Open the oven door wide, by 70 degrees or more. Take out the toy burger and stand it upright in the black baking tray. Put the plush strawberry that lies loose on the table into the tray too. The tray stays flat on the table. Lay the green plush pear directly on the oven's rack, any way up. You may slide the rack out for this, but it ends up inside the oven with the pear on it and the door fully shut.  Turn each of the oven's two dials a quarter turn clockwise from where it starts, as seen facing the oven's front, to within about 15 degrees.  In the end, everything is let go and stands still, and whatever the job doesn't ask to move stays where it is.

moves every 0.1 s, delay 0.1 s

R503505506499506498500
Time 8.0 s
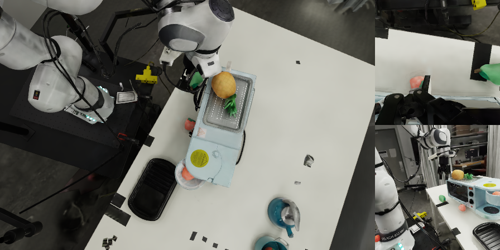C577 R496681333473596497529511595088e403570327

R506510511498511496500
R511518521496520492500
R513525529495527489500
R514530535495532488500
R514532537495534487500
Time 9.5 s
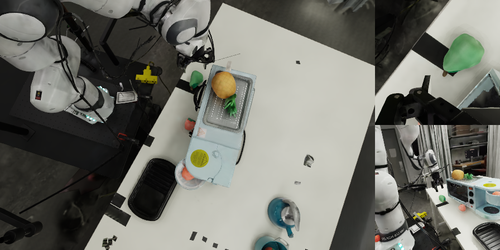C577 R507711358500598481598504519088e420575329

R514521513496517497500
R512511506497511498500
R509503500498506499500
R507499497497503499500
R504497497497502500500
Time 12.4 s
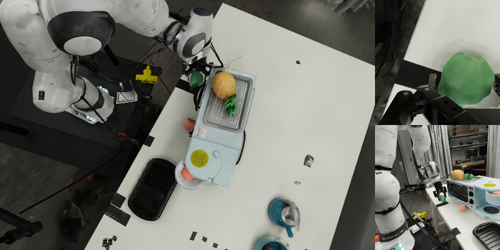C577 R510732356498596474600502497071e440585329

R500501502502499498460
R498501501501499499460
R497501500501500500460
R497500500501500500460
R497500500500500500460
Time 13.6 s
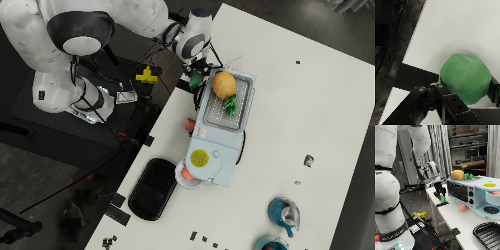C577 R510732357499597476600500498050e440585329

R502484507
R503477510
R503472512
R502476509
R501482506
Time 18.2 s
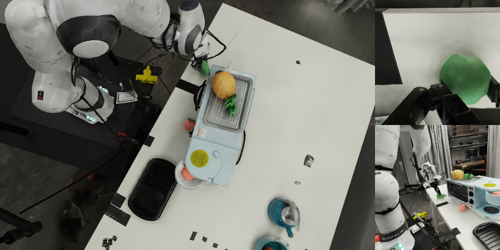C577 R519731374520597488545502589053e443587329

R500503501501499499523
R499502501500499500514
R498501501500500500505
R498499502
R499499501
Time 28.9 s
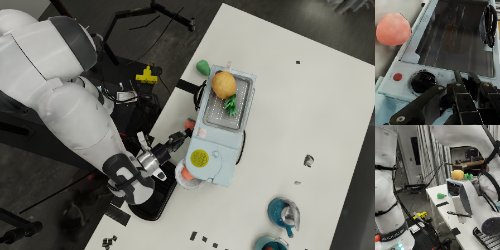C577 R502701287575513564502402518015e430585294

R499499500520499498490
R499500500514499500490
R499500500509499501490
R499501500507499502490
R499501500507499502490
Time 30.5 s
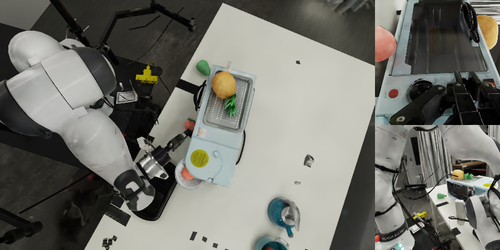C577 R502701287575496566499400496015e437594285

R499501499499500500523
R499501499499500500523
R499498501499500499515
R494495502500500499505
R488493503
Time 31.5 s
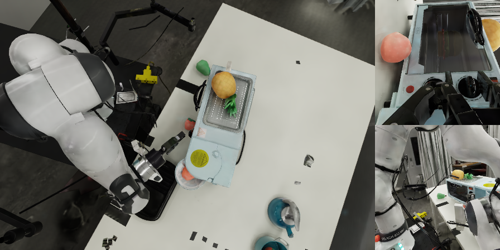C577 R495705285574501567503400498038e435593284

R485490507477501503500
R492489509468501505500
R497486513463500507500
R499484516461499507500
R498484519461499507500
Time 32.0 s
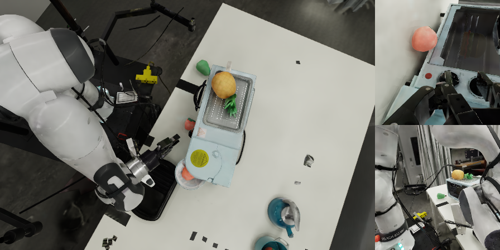C577 R490709281573529562513405529038e426584292

R496485520461499506500
R493488520461499506500
R493490520462498507500
R493492519462498507500
R495495518463498506500
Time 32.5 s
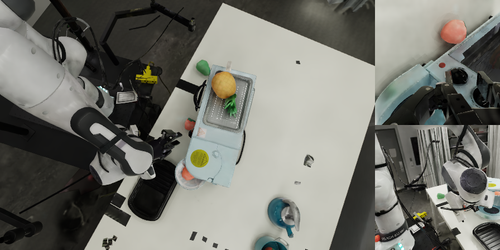C577 R491708281565565540524433570038e405572310

R496499517465498506500
R502506515473498505500
R509513512480498504500
R515519509488497503500
R521525504493498502500
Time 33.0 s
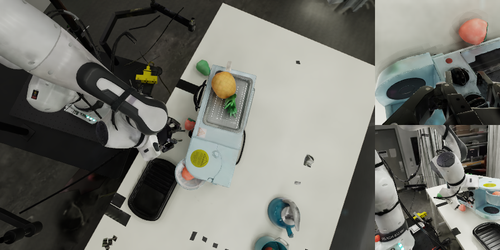C577 R494708284560579513528465589038e400570318

R520527502496498502500
R518529502497498502500
R513525504498498502500
R511519506
R507512507
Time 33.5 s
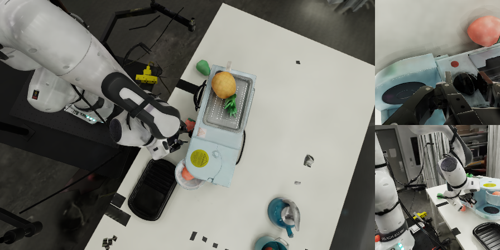C577 R500715283558581510529468590038e411572316

R505507507
R502504507
R501502507
R500502507
R500502507
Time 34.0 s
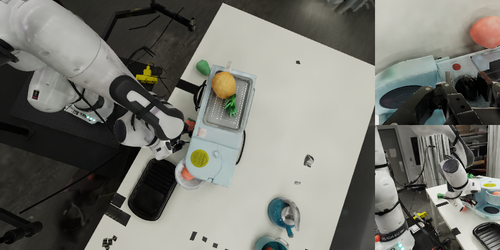C577 R501717283557581510529469591038e415573315

R500502507499498499462
R500501506500499499462
R500501504500499500465
R499500501500500500475
R499499499500500500484
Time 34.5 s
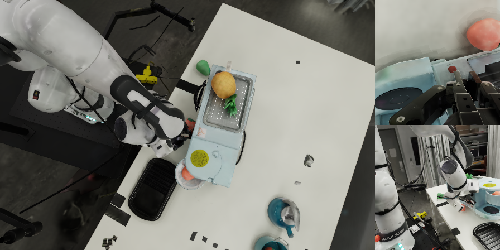C577 R502718285558581510527469591015e415573315

R499499499500500500485
R499499499500500500485
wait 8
R499499500505500498490
R499499500511500497490
R499499501520500494490
R499498501526500492490
R499498502531500491490
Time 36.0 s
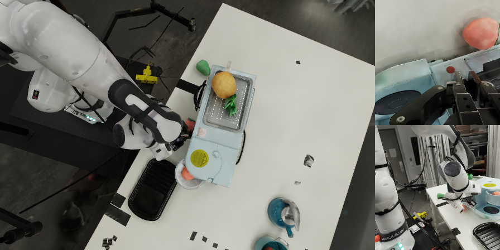C577 R502717286561578518526460588015e415574314

R499498501533500491490
R499498501534500492490
R499498501534500492490
R499498501534500492490
R499498500534500493490
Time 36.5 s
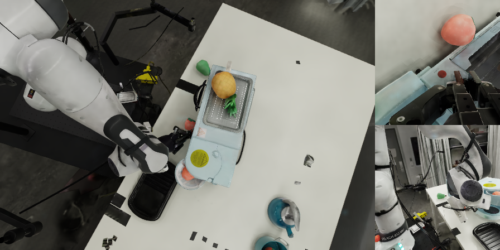C577 R502717287570557544518427566015e421577305

R499497500535500493490
R499497500535499493490
R499497499536499493490
R498498499536498493490
R498498499532498494490
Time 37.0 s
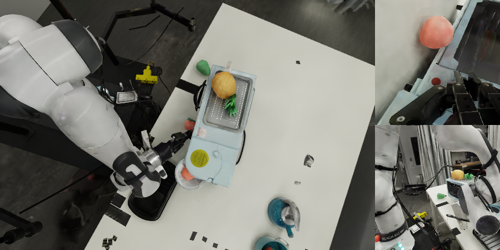C577 R502716288575527560508406533015e433588292

R498499498528498495490
R498500498519498497490
R498500498513498499490
R498501498508498501490
R498501498505498502490
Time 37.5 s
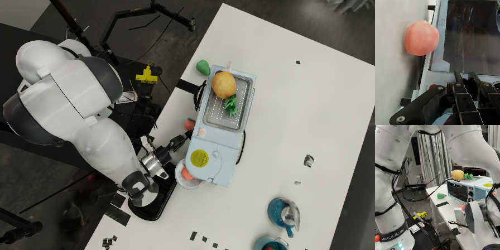C577 R502715288576506565500400509015e439598282

R498501498504498502490
R498501498504498502490
R498501498504498502490
R498501498503499502490
R498502498
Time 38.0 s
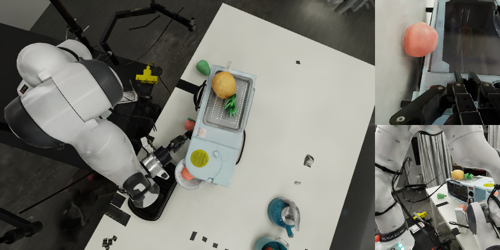C577 R502715288575504566500400506015e439599281

R498502498
R498502498
R498502498
R498502498
R498502498499501501521
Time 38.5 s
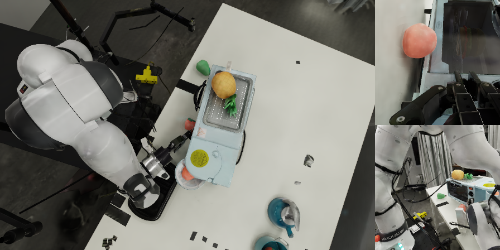C577 R502715288574504567501400505015e439600280

R498502497499501501521
R498502497499501501521
R499499500499500500512
R498497505
R496495508497498499500
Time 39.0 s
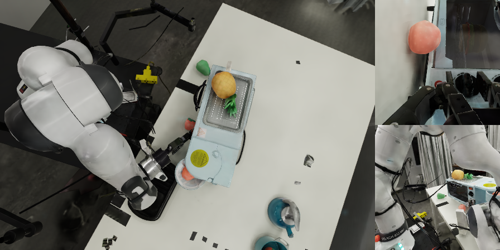C577 R501716285576505565503400504036e439600279

R490494509496498500500
R484492510494499500500
R479488508489499501500
R475483507485500502500
R475478503482500503540
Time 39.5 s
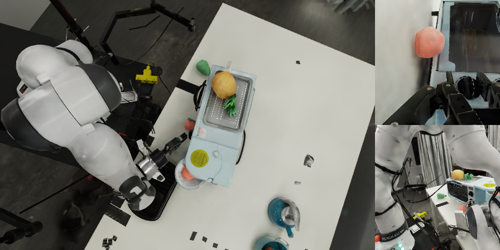C577 R497717285574509566505400508036e437598280

R478475502482500502540
R482474504484500501540
R485477506486499501530
R489483510489499500521
R491486510491499500512
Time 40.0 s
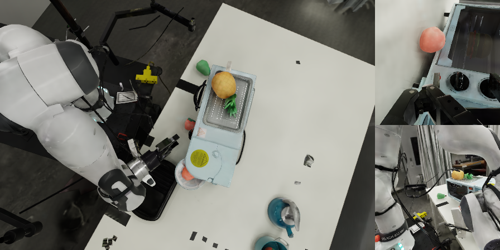C577 R490713281574523563510403524071e429588286

R492488510492499499500
R492489508492499499500
R492489507492499499500
R492488506491499500500
R494488507492499499500
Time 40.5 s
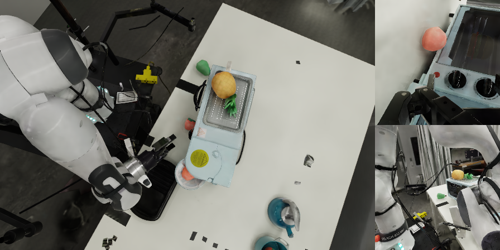C577 R487711280573529561512405530078e425584289

R496489510494499499500
R498490512496499498500
R498492513497499498500
R498493512497498498500
R499494512497498498500
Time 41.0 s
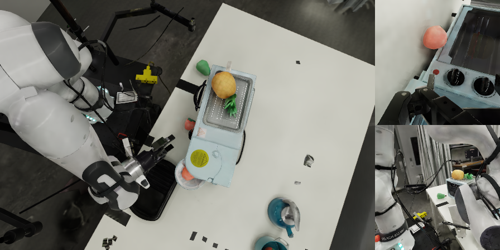C577 R486710279573531560513407533078e422582292

R499494510497499498500
R500495507
R500496503
R500498500
R500500498
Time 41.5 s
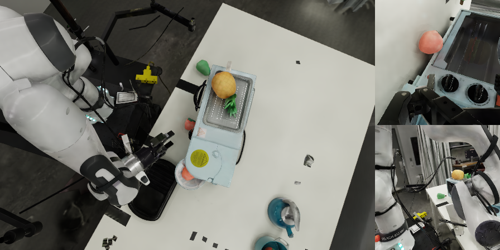C577 R486708283573532561510407536078e420580294

R501502498
R501502498
R501502498
R501502498
R501502498
R501502498
R501502498
R501502498
R504505502495499503500
R506508506490499506500
R511510515481497509500
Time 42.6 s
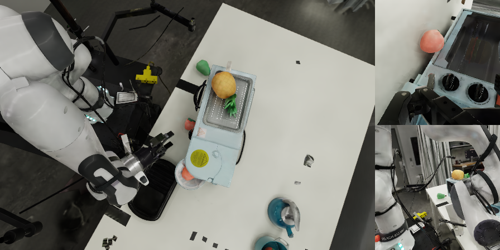C577 R485709282573534559512408538078e419579295

R515508524475496511500
R517504531470495512500
R516501534468494513500
R513500534467495513500
R511501532467495513500
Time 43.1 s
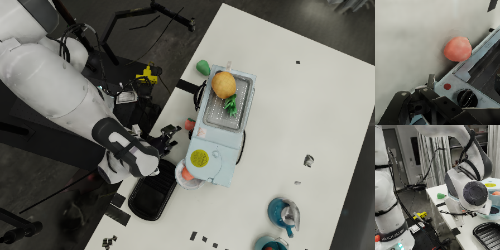C577 R491717288561564547523429567078e415575306

R510502530468496513500
R510504528469496514500
R509504524474497512500
R509504520478498510500
R508502511486499506500
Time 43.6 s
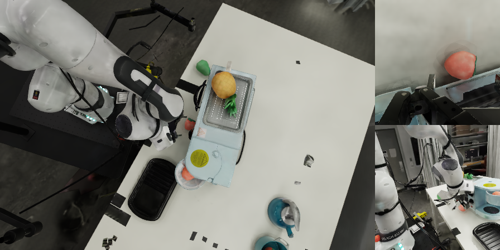C577 R495720298545587519526467591078e412572318

R507501504493500503500
R507502499497501501500
R506501497
R507501498
R507500498
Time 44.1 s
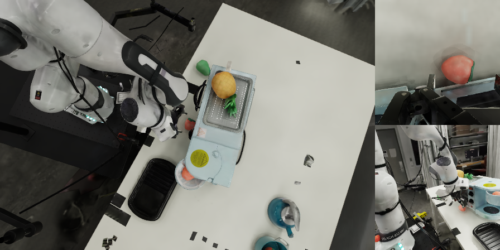C577 R495720300542590511527476593078e413572320

R506500499
R504500500
R502501501
hold
hold
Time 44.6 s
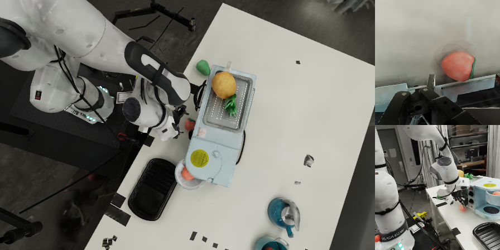C577 R497720300542590511527476593078e415573320

hold
hold
hold
R502506500501503500500
R505512501503505501500
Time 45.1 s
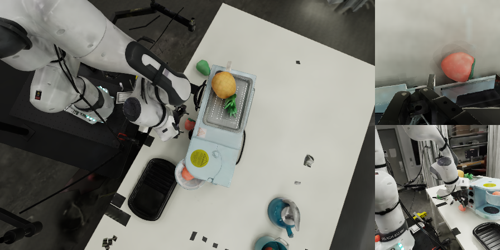C577 R497721300542590511527476593078e416573320

R509522503503506501500
R512530504503506502500
R514532504503504501500
R515532503502503501500
R513525502
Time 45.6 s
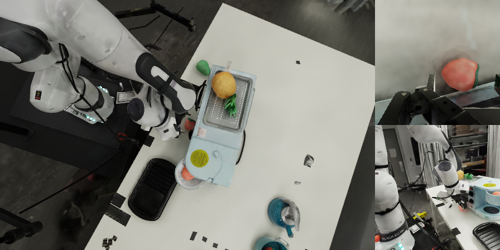C577 R499727301542590510534474590078e423576319

R512518502
R510510501
R508504501
R506501501501499499460
R505499501501499498460
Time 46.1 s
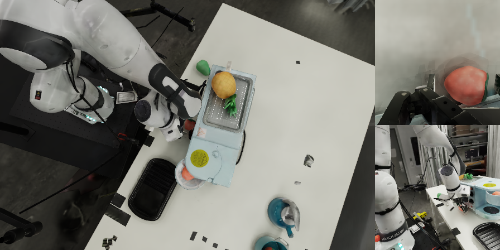C577 R501733301541591509536475590077e431579318

R504499501501499499460
R503499501501499499460
R502500501501500499460
R500500501501500499460
R500500501501500500460
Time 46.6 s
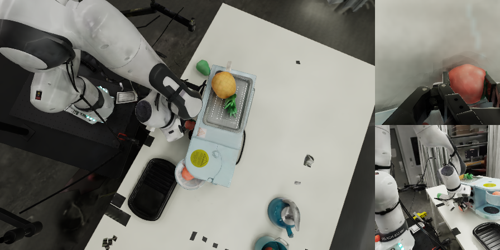C577 R502733301542590510535474590044e431580318

R499500501501500500460
R498500501500500500460
hold
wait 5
R494493500
R490486500
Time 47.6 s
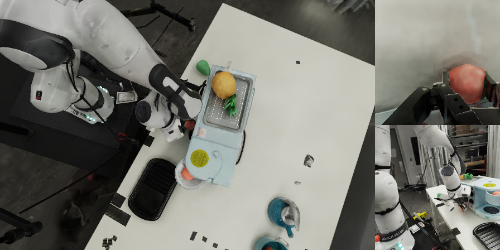C577 R502733301542590511535473590044e431579319

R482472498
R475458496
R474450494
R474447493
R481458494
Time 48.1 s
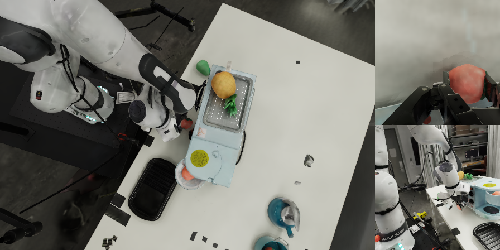C577 R497727301540591512533473590044e423576319

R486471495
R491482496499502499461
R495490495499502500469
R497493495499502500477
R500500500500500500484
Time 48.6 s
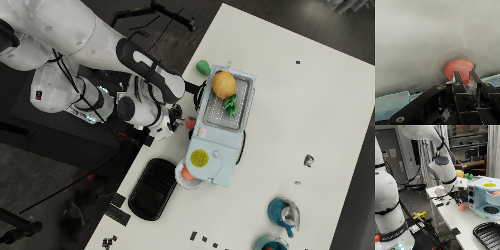C577 R493719301542590512533472590012e410572321

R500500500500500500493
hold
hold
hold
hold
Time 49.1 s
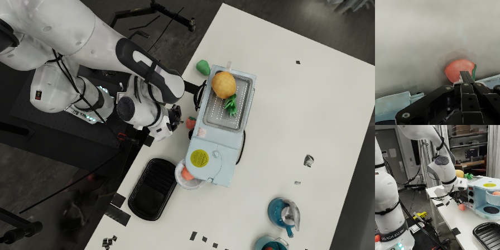C577 R492719301542590512533472590000e410572321

R504501500500502500540
R506502501500505500540
R510503502501509499540
R514505501501511499540
R516506499499511499540
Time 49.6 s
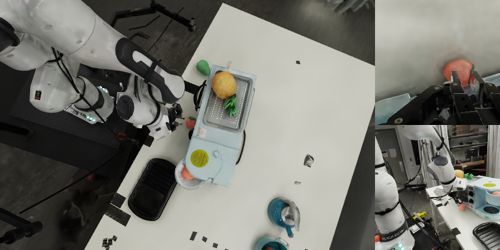C577 R493719302543589512537470588026e410572321

R517508498499509500540
R513509497498506501538
R510508497498503502529
R507507497497501502520
R506506498498501501510
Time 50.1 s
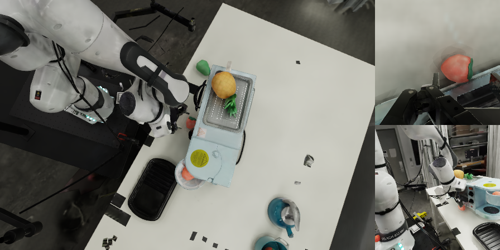C577 R496720302545589509545469584072e414573321

R506505498
R505504498
R505504498
R504503499
R502502500
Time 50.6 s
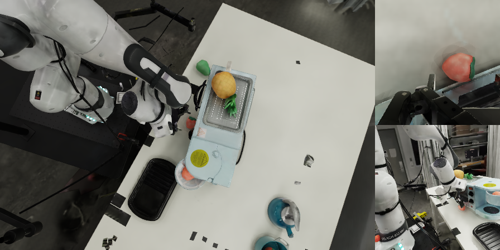C577 R497721302545589507546470584078e416573321

hold
hold
hold
R499498499
R499498499
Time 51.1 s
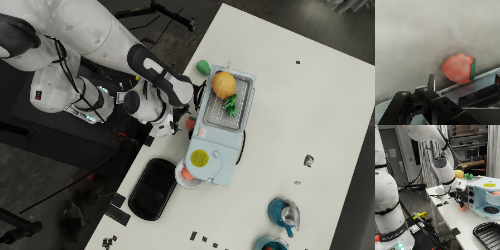C577 R497721302544589507546471584078e417574321

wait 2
R500498501
R500498501
R504504502499499500500
R508510503499498501500
R513520504498498502500
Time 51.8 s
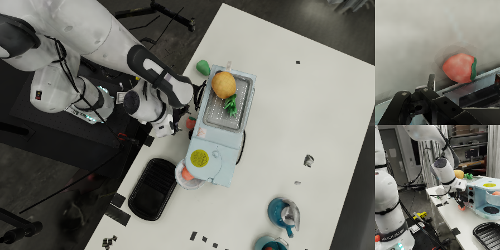C577 R498721302544589507546471584078e418574321

R517529503498498503500
R517534502498498503500
R515536499498499503500
R512531497499500503500
R510525497
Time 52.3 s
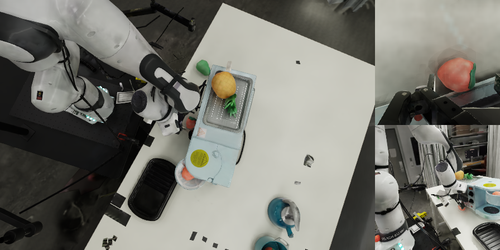C577 R502728304544590506544473586078e426577320

R508517498
R507511499
R505507500500500500474
R504505500500500500474
R499505501502501502477
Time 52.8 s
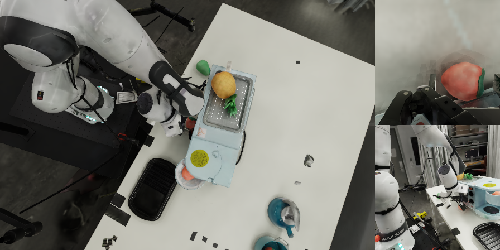C577 R503732303542590505545474586070e432580320

R495505501505502505487
R489505502508506508500
R483504503511509511500
R477503503512515514500
R474501502512519515500
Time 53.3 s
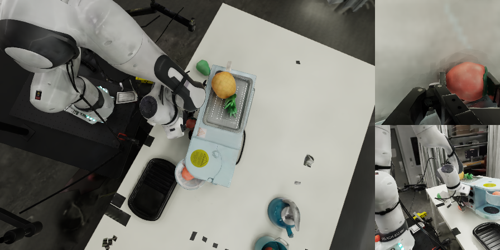C577 R503733303537593509550472582052e432580319

R473499502512524515500
R473496503512527515500
R472495504513528516500
R471495504513528516500
R470495503513528516500
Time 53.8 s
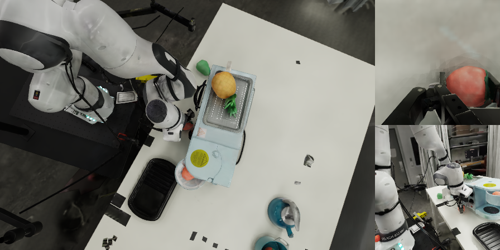C577 R497734301523597512574475562052e429579318

R470495504513527515500
R473496506511524514500
R476496507510520512500
R482497508507514509500
R485497509505508506500
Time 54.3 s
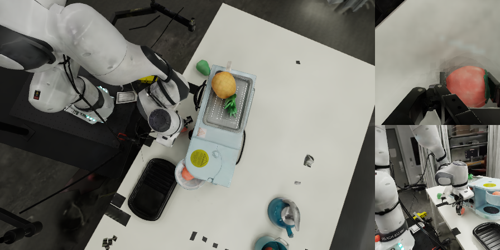C577 R491734299513597518592481535052e426577316

R488497510503504505526
R488497510503503504526
R488489508502498502523
R487481505501494501514
R488473502498485498505
